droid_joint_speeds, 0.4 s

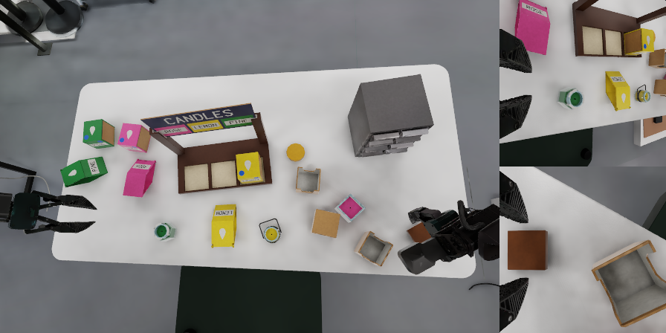R joints -73 -83 102 -84 17 -24 52, 336 -517 26, -1 0 -100, 86 52 0, 68. L joints 61 89 43 -105 35 -2 -61, 348 317 157, 2 -64 -77, -100 -4 0, 30. Camera 305 -201 861, 24 16 -96, 4 -99 -15

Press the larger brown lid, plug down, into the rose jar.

[0.03, 0.04, 0.02, 0.04, 0.00, 0.02, -0.05, 0.71, 0.00, 0.00, 0.00, 0.00, 0.00, 0.00, 0.00, 0.68]
